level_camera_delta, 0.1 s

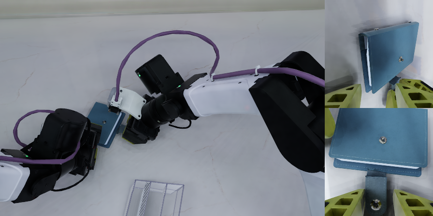R -81 695 432, -61 78 13, 22 0 98, 31. L -155 678 389, 24 69 68, 23 -72 65, 39. Camera 710, 0 82 58, 100 0 0

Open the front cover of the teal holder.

R500500500500500500490 L500500500500500500501
